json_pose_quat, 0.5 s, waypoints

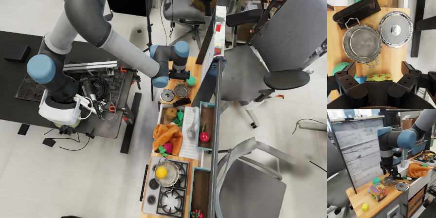R 603 241 215, -2 -2 -100, -100 -7 2, 83. Camera 638 -343 1190, -7 36 -93, 98 20 0
{"arm": {"position": [0.603, 0.241, 0.215], "rotation": [0.012, 0.730, -0.683, 0.000], "gripper": 0.083}}

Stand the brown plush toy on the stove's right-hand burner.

{"arm": {"position": [0.606, 0.077, 0.192], "rotation": [-0.047, 0.514, -0.851, -0.095]}}
